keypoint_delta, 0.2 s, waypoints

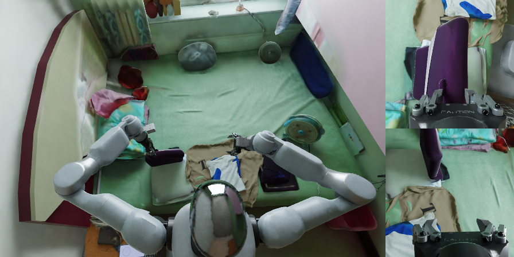R 175 1040 476, -41 84 37, 13 -35 93, 77. L -250 1116 455, 23 97 -11, 27 -17 -95, 40. Camera 1462, -2 87 49, 100 2 0

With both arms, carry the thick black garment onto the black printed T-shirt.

R464491505505504501504497508 L507475518491507536513494459
